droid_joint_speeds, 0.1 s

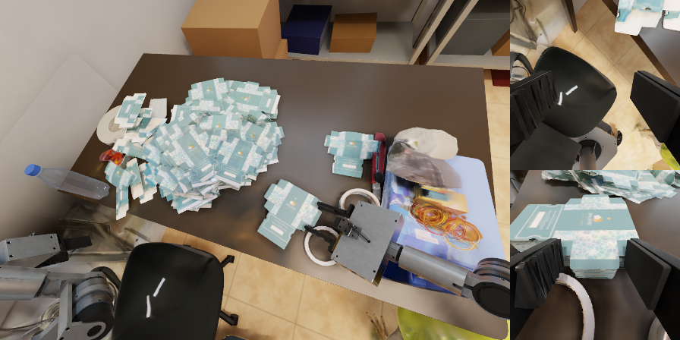R joints -6 20 46 -89 113 38 -51, 539 -177 44, 32 79 -52, 93 -38 0, 58. L joints -32 93 -114 -113 78 148 23, 350 446 105, 21 1 -98, 60 -79 12, 72. Camera 454 -132 579, 34 24 -91, 18 -97 -19

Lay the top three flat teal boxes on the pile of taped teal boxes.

[-0.01, 0.00, 0.00, 0.00, 0.02, 0.03, -0.03, 0.26, 0.00, 0.00, 0.00, 0.00, 0.00, 0.00, 0.00, 0.00]
